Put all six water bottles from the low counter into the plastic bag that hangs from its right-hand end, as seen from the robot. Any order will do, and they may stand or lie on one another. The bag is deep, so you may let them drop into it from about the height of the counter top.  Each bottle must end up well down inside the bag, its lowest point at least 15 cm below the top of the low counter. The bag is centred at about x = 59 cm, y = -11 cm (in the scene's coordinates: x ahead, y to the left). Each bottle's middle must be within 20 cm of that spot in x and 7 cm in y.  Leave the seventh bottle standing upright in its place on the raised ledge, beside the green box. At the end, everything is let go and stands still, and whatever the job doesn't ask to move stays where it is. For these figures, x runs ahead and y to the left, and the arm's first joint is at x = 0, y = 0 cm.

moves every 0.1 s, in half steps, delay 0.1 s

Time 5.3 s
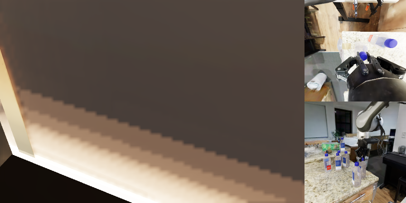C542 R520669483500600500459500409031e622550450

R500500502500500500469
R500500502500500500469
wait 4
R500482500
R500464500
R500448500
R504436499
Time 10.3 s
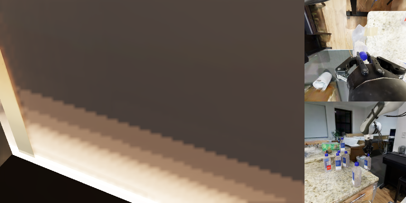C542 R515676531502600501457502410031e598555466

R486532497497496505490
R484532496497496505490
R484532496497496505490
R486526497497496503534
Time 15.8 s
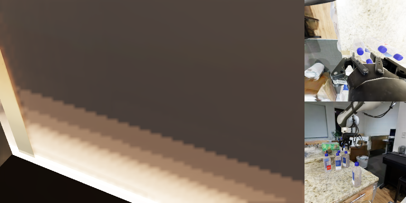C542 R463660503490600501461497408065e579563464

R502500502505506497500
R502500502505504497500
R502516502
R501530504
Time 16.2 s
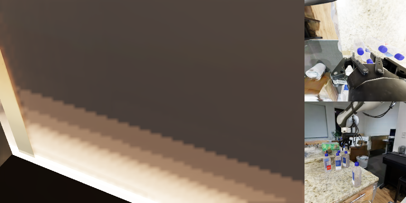C542 R464660503491600503459499409065e579564464

R501542506
R500550508
R498546510
R500538510
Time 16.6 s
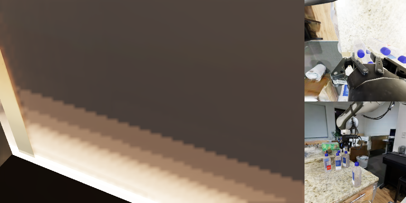C542 R464666503494600503459500409065e577565464

R502524509
R503512507
R505504505
R505500505
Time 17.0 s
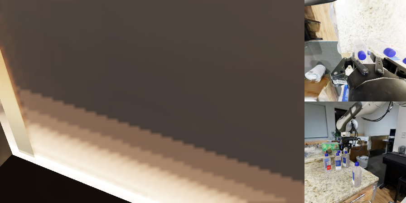C542 R463669503494600503459500409065e575566465

R505500505
R505500505
R507502504501500504460
R508500500502500502460
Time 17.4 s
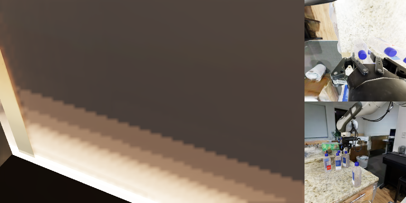C542 R463669504492600504458500409061e576566465

R509496496500498502460
R507492495500498500460
R505492495500498500460
R505498497500498500468
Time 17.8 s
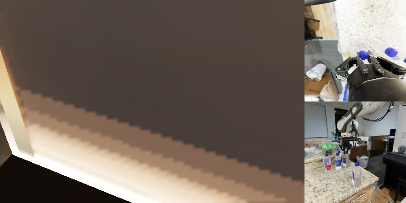C542 R463668504491600504458500409030e576566465

R504506499498498498469
R500504502500500500469
R497500503500500500469
R495500503
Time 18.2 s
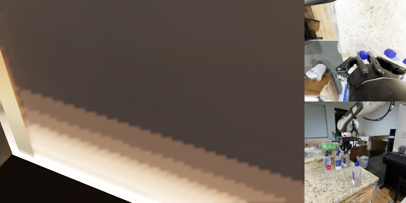C542 R464669504492600504458500409030e577565464

R496500501
R496500501
R496500501
R496484501
R496466501
R496448501
R500436500
R502448498
R505464497
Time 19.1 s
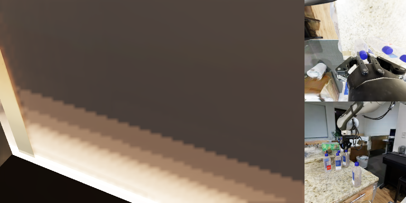C542 R463662504490599504458500409030e578564464

R505482497
R505492497
R505496497
R504496499
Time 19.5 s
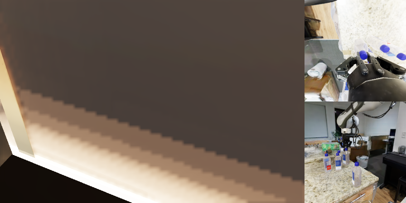C542 R463661504491599504458500409030e579564464

R502494498
R500494500
R498496500
hold
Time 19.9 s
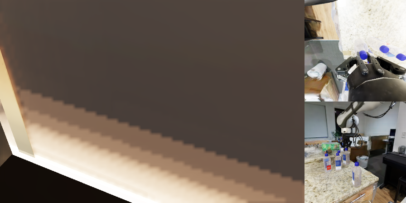C542 R464660504492600504458500409030e579564464

hold
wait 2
R513502513
R527502527
R549502544
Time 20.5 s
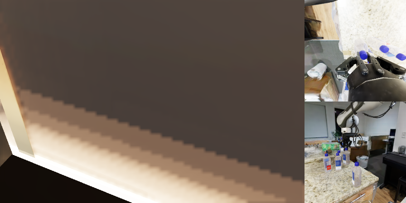C542 R464660505492600504458500409030e580563464

R568502552
R581500558
R588498557
R586498555
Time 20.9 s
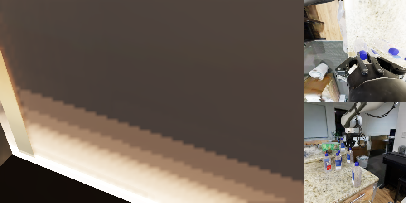C542 R473660515494600505458502409030e583562465

R583498552499500506490
R581500549498500508490
R580500547498500508490
R580500547496500507490
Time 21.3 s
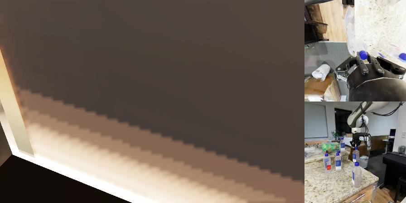C542 R485660525495600505459502409030e589559466

R577500548498500508490
R575508548498500508490
R572516545498500508490
R555544529498500508490
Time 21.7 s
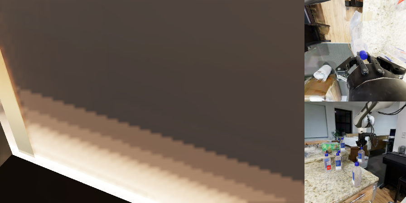C542 R497661535495600504459502409030e593557467

R536564514498500508490
R518558500498500508490
R505558495499500506490
R497554495501502506490
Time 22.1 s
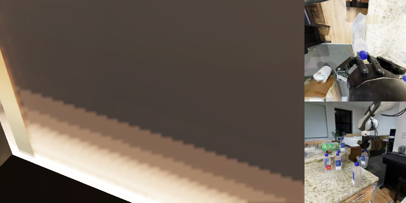C542 R502668537494600503459501409030e594557468

R492554498501502506490
R491552496501502506490
R491540496501502506490
R489532495499502506490
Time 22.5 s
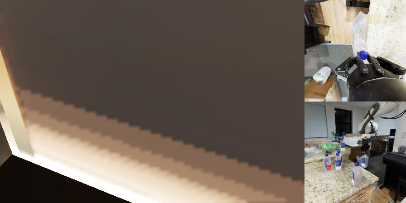C542 R503675537494600504459501409030e592558469

R489528495499500506490
R489526495501500506490
R489528495501500506490
R491530494501502506490
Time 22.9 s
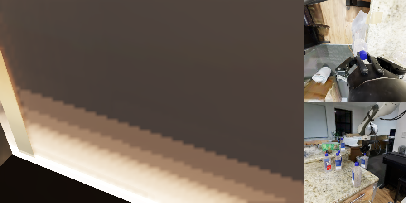C542 R502677537494600504459501409030e591559470

R491530494499502506490
R491524494499502506534
R489518493499502506534
R489512495501500506534
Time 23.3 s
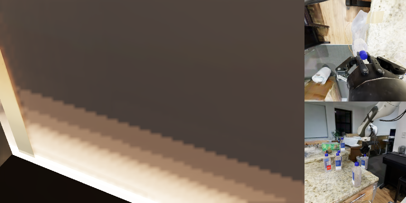C542 R502680537495600504459501409039e590559470

R489508495501500506525
R491508496501500506515
R491510494501502506506
R493510494
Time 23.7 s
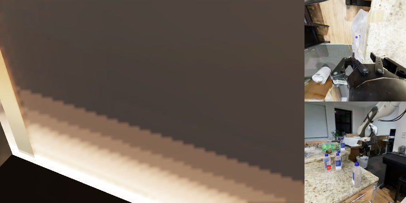C542 R501680537493600504459501409064e589559470

R497508495
hold
hold
R501498504
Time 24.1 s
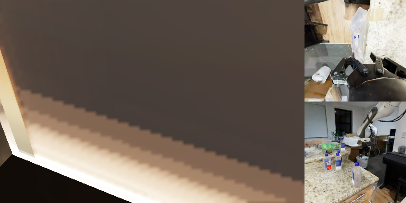C542 R501681536492600504459500409064e589559470

hold
hold
hold
hold
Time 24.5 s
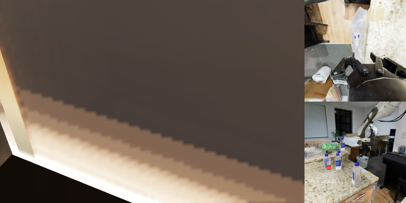C542 R501681536491600504459500409064e589559470

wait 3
R486490491
R473482482
R454470469500500502500
R440462458502502502500
R433456450
R432454446500502500500
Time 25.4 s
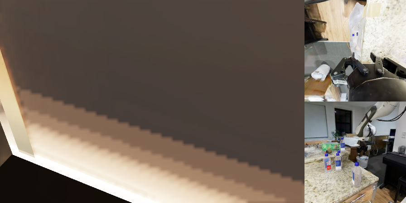C542 R493677532488599505460500408064e589559469

R436452448500502500500
R437454453502504500500
R438456455
R438458455502504498500
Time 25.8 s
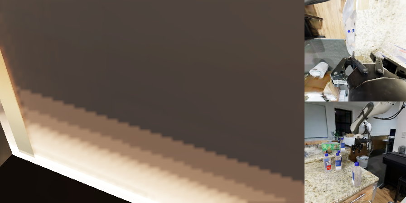C542 R482670523485599505460498408064e587559467

R438460455
R436464457505504497500
R432470458504504499500
R427476459506504499500
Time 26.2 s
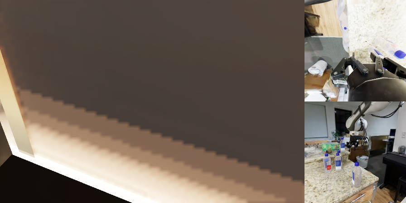C542 R472663515482598505460497408064e586560465

R427482459505504497500
R425486460505504497500
R423492460505504497500
R425496462505504497500
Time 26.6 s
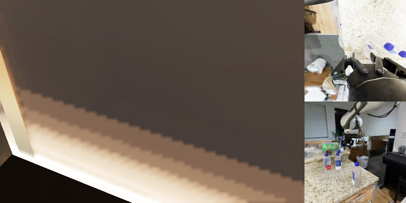C542 R461659507479598506460497408064e582562463

R444502475505504495500
R450506478505504495500
R456506484505504495500
R460506485505504495500
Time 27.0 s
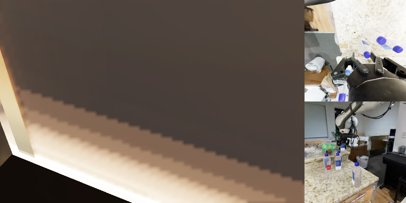C542 R452658502478597506460497408064e577565463

R464506486505504495500
R474506490503504495500
R479508493503504495500
R482508496505504495500
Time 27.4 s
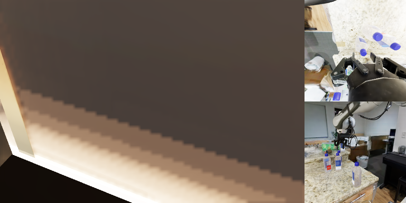C542 R448658499478597507460497408064e574567463

R483508494505504495500
R481508492505504495500
R481508492505504495500
R483510492505504495500
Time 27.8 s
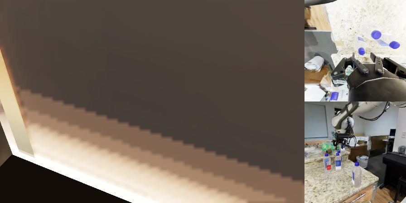C542 R445658498477597507460497408064e573568462

R489510495504504493500
R494508501504504493500
R497506503504504493500
R499506504505504495500
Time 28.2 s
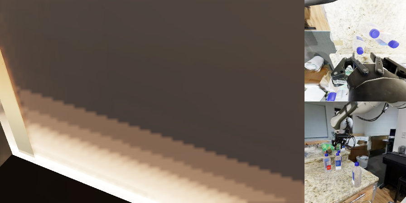C542 R444659497477597507460497408064e571569462

R499506504505504495500
R500506502503502495500
R500504500
hold
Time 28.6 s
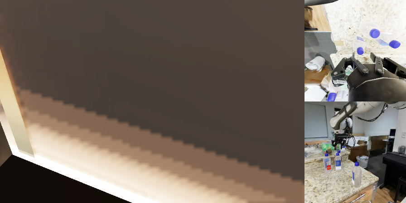C542 R444659497480598508459499409064e571569462

hold
hold
hold
hold
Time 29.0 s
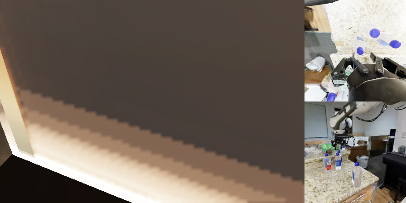C542 R444660498480598509459500409064e570570462

hold
hold
R500514502
R501530504
R500544508
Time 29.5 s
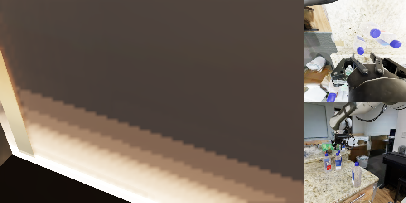C542 R444660498481598509459500409064e569570462

R498552510
R496548509
R496540507
R497524503
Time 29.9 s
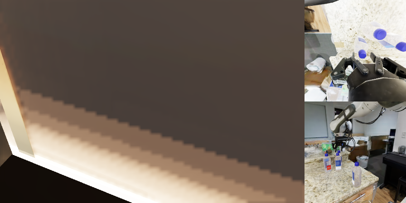C542 R444667499482598509458501409064e568572463

R498512502
hold
hold
hold
